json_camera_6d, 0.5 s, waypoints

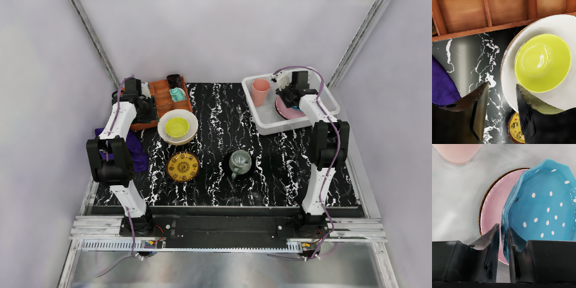R 329 -205 1105, -11 -25 96, 80 -60 -7, 9. L -274 -109 1033, 11 -3 99, 98 -18 -11, 32. Camera 975, -1 -51 -86
{"right": {"position": [0.329, -0.205, 1.105], "rotation": [-0.597, -0.759, -0.259, 0.795, -0.603, -0.066], "gripper": 0.009}, "left": {"position": [-0.274, -0.109, 1.033], "rotation": [-0.185, -0.983, -0.009, 0.976, -0.183, -0.115], "gripper": 0.032}}

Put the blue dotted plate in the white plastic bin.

{"right": {"position": [0.328, -0.171, 1.142], "rotation": [-0.600, -0.759, -0.254, 0.793, -0.607, -0.058], "gripper": 0.000}, "left": {"position": [-0.273, -0.110, 1.033], "rotation": [-0.183, -0.983, -0.009, 0.977, -0.181, -0.116], "gripper": 0.032}}
